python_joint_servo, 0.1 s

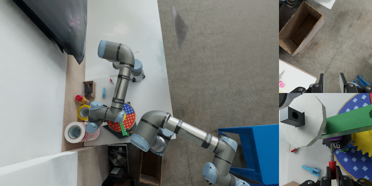R joints -38 -105 -88 -109 91 -113, 369 -42 212, -35 -40 -84, 18 86 -49, 12. L joints 37 -68 -98 -104 90 -153, -89 640 391, 0 -1 -100, -99 -17 0, 29. Camera 219 244 1429, -11 -24 -96, -91 42 0
right.servo_j([-0.667, -1.841, -1.529, -1.909, 1.593, -1.972])
right.gripper.move(0.012)
left.servo_j([0.641, -1.192, -1.712, -1.817, 1.580, -2.671])
left.gripper.move(0.029)

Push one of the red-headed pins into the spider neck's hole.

right.servo_j([-0.665, -1.849, -1.534, -1.904, 1.595, -1.964])
right.gripper.move(0.000)
